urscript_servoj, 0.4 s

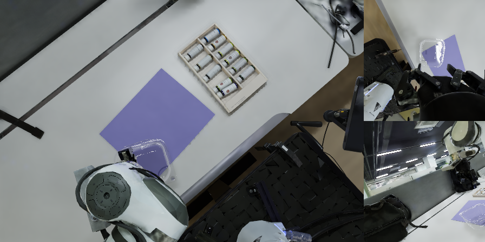R joints -9 -12 27 -153 10 143 122, 399 121 228, 2 0 -100, 93 -38 2, 81. Camera 361 1 1001, 9 -8 -99, -66 -75 0
servoj([-0.1516, -0.2120, 0.4705, -2.6699, 0.1669, 2.5020, 2.1226])
rq_move(2)

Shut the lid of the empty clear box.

servoj([-0.1531, -0.2206, 0.4647, -2.6438, 0.1689, 2.4444, 2.1150])
rq_move(0)
